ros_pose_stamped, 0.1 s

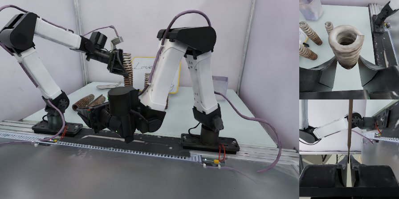R -117 105 164, 61 79 -1, 2 -4 -100, 5. L 226 59 216, 7 -96 -28, -100 -7 1, 48. Camera -598 -197 403, 92 17 -36, 18 -98 0
right_pose: {position: {x: -0.1175, y: 0.1052, z: 0.1642}, orientation: {x: -0.679, y: 0.214, z: -0.239, w: 0.660}}
right_gripper: {position: 0.0046}
left_pose: {position: {x: 0.2258, y: 0.0595, z: 0.2165}, orientation: {x: 0.589, y: -0.543, z: 0.435, w: 0.411}}
left_gripper: {position: 0.0477}

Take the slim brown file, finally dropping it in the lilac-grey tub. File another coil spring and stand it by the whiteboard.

right_pose: {position: {x: -0.1152, y: 0.1009, z: 0.1541}, orientation: {x: -0.690, y: 0.193, z: -0.243, w: 0.654}}
right_gripper: {position: 0.0000}
left_pose: {position: {x: 0.2747, y: 0.0556, z: 0.1952}, orientation: {x: 0.610, y: -0.495, z: 0.506, w: 0.356}}
left_gripper: {position: 0.0034}
